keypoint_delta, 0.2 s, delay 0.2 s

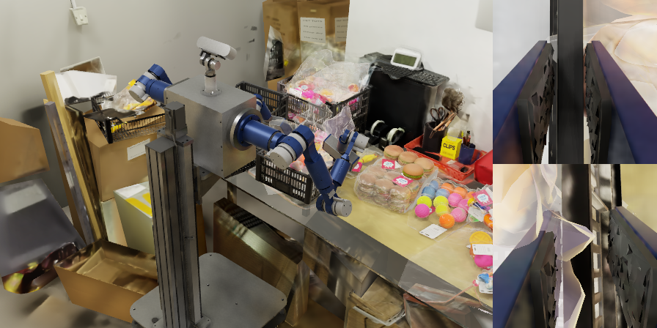R 389 1421 2203, 4 81 59, 73 38 -57, 19. L 163 1403 2353, 40 86 31, 78 -14 -61, 13. Base. Camera 1595, 0 54 84, 100 0 0

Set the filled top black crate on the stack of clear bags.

R500542500515506489487492510 L500541500491502508511499492 B500500500
